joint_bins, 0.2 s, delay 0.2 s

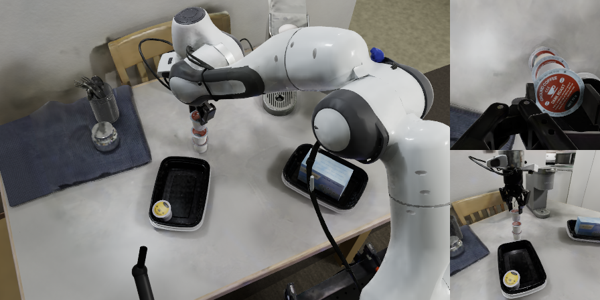R joints -8 38 23 -90 -17 124 -81, 688 127 162, 0 -1 -100, -98 -17 0, 50. Camera -49 413 1159, 50 -25 -83, -45 -89 0

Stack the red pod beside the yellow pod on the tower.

129 130 127 128 127 130 128 28
